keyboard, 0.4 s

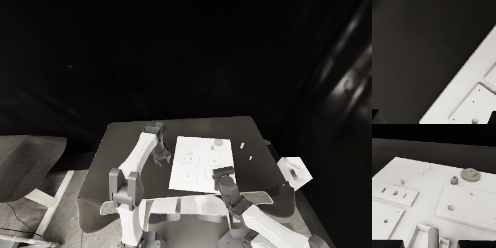R 149 782 353, -16 40 90, 98 -2 19, 12. L -132 737 414, -1 99 12, 87 -5 49, 38. Camera 865, -1 72 70, 100 2 0

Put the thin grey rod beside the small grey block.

R> a47 r2 w1 q6 x12 L> d16 r5 s9 q2 x1
